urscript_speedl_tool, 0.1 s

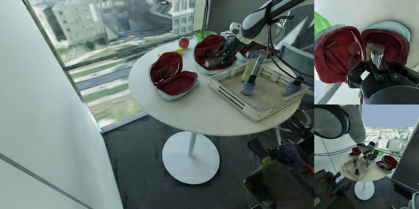R 325 468 817, -47 85 25, 31 43 -85, 34. Camera 500, -5 70 71, 100 8 0

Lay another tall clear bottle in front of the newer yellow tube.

speedl(in_tool([0.000, -0.004, -0.004, -0.04, -0.01, 0.01]), a=5)
rq_move(112)
